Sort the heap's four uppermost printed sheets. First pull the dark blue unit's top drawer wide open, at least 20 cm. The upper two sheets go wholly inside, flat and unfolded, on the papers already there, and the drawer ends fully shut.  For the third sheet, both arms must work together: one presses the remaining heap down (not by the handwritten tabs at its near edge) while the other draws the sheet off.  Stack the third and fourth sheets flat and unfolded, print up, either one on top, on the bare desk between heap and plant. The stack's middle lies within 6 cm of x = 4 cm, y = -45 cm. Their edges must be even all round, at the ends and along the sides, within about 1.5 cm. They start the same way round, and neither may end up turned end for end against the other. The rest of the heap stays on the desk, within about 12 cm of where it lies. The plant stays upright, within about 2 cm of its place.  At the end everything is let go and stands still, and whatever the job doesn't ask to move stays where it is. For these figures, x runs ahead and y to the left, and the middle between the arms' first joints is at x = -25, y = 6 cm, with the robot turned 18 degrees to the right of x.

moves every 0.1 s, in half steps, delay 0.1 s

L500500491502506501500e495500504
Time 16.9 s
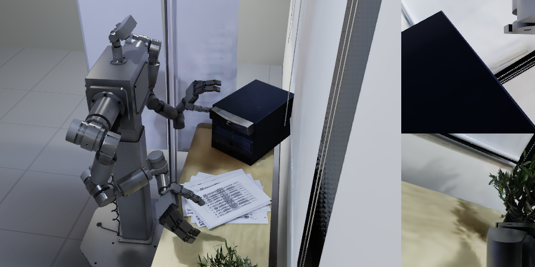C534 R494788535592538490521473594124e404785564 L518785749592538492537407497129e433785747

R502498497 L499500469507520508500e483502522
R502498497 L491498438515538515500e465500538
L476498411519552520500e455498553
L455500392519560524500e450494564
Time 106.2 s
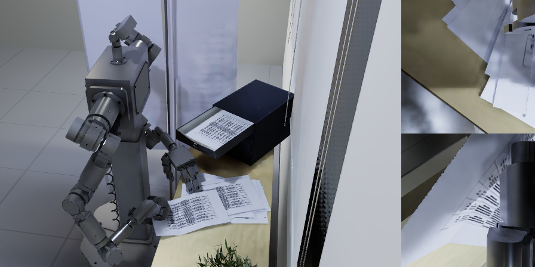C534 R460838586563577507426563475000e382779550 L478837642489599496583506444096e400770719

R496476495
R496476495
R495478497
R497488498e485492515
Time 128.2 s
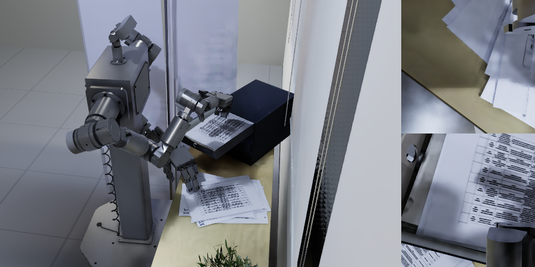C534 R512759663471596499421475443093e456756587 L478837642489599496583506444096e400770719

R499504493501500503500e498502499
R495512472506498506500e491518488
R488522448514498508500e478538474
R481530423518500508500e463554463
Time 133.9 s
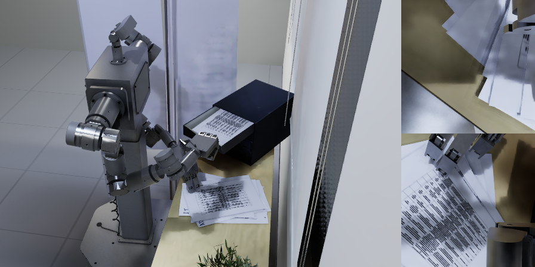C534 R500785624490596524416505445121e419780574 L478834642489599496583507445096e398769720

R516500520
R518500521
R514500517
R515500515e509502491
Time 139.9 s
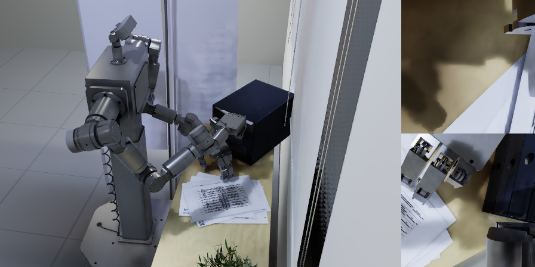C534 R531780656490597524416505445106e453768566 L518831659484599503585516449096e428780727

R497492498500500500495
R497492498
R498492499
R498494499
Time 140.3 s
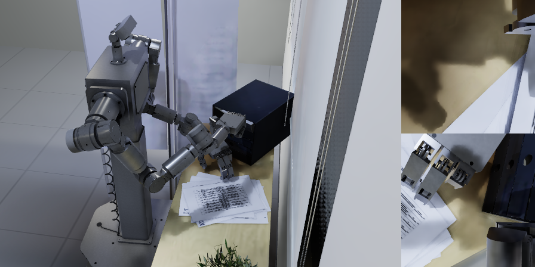C534 R530779655490597524416505445100e453768566 L518831659484599503585516449096e428780727

R498494499
R499496497
R498496499500500500495
R498496499500500500495
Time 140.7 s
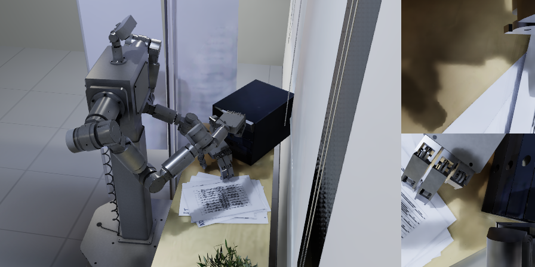C534 R530778655490597524416505445100e453768566 L518831659484599503585516449096e428780727

R500496500
R500496500
R498496499
R498494499
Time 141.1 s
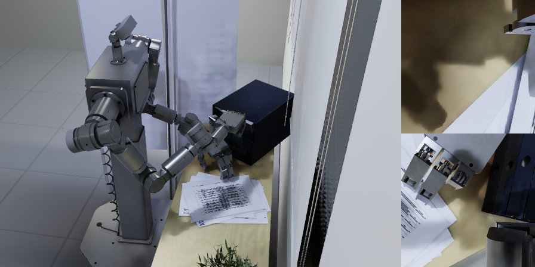C534 R530777655490597524416505445093e453768566 L518831659484599503585516449096e428780727

R500494500
R500496500
R498496499
R498496499
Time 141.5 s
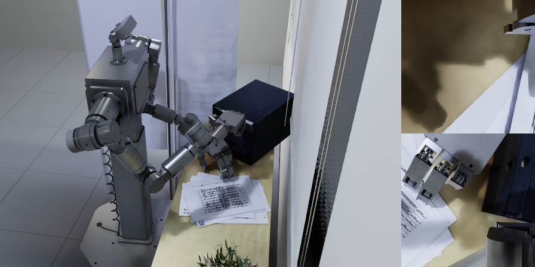C534 R530776654490597523416505445093e453768566 L518831659484599503585516449096e428780727

R500496500
R499496502
hold
hold
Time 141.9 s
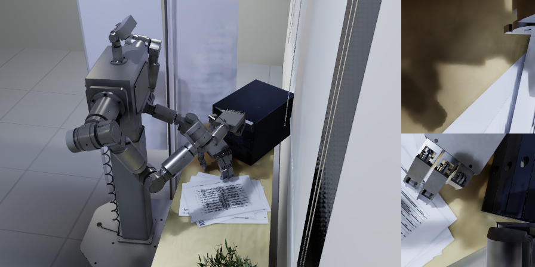C534 R530776654490597523416504445093e452769566 L518831659484599503585516449096e428780727

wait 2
R498504499500502500500e492506502
R494514494502508501500e471518511
R488526489503516504500e449532522
R482534479503522506500e428538531
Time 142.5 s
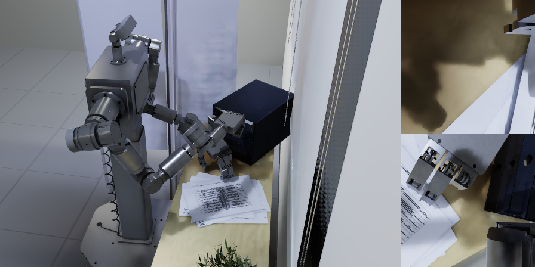C534 R528779653490596524413503450093e446772568 L518831659484599503585516449096e428780727

R483540465504528509500e413538536
R483544452503534511500e407532540
R484544443502536513500e405524539
R484544438500534512500e416514536
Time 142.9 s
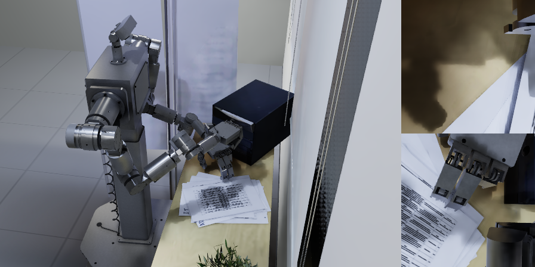C534 R524787644489595529404498471094e430778575 L518831659484599503585516449096e428780727

R485536446500526509500e433508526
R488524464501516507500e459502516
R495508484501508503500e484500507
R499502497
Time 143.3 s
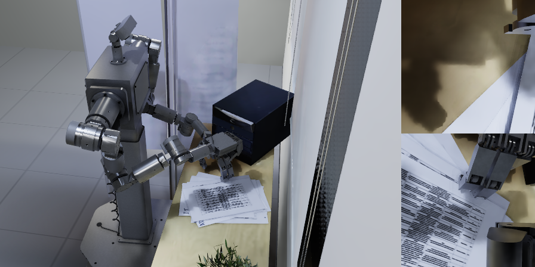C534 R522792636488594531401493485094e419779579 L518831659484599503585516449096e428780727

hold
hold
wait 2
R497518489496504503500e490500501
R486564464491514509500e462502511
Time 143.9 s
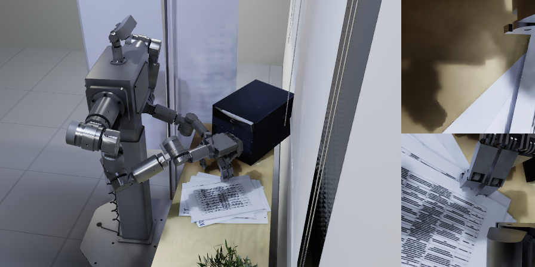C534 R522793635489595530401493486094e416779580 L518831659484599503585516449096e428780727

R466610438482526515500e429498520
R444632423477530517500e413494525
R437620428477524517500e420488524
R451578452484516512500e449490517
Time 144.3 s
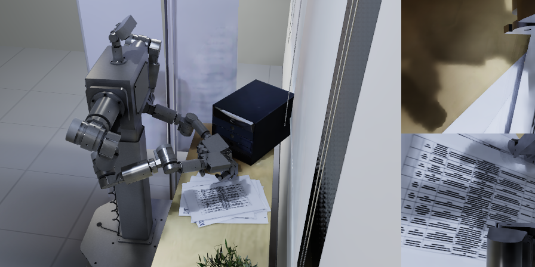C534 R513817621482597519402481506094e404779583 L518831659484599503585516449096e428780727

R479530479493506505500e478494506
R496506495
hold
hold
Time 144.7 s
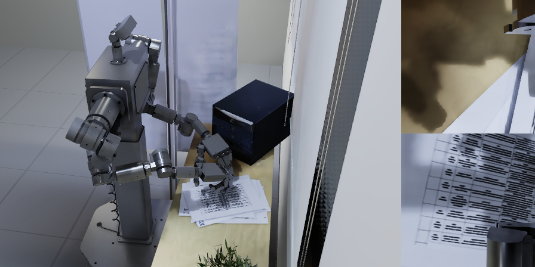C534 R510822618480597516403478510094e400778585 L518831659484599503585516449096e428780727

hold
R502506501 L488502500500502500500
R503512502 L477502501500506500500
R503514502 L470504500500506500500
R502512501 L478504499
R503510499 L479502500500504500500
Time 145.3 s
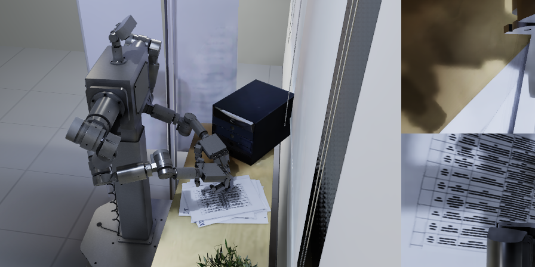C534 R511823619481597517403479510094e400778585 L514832659484599504583516447096e426780728

R504512500e504496509 L477504501
R503512502e504496509 L475506500500504500500
R503512504 L476506498
R504512500 L479508497
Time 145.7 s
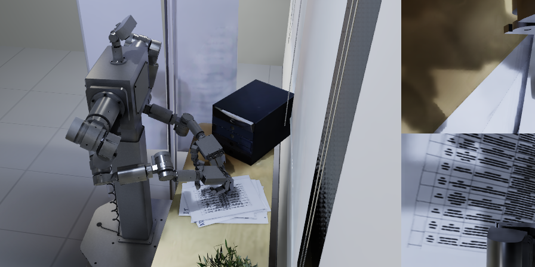C534 R511826619481597516403479510094e401778585 L509833659484599505582516444096e423780729

R503512502 L479510497500502500500
R503512502 L488512498
R503512499 L497512498
R503512499 L498510499
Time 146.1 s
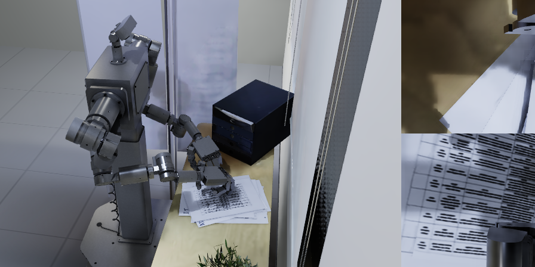C534 R512828619481597516403479510094e402778585 L506835658485599505581515443096e421780729

R503512502 L498510499
R503514502 L500510500
R502514501 L500510500
R500514500 L500506500
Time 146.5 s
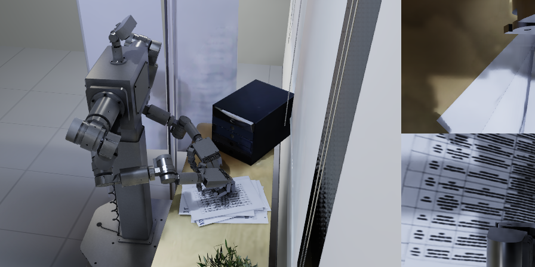C534 R513831619481597517403479510094e403778583 L506836657485599504581514443095e421780729

R500514500
R498508487
R496502475500502500500
R496502470
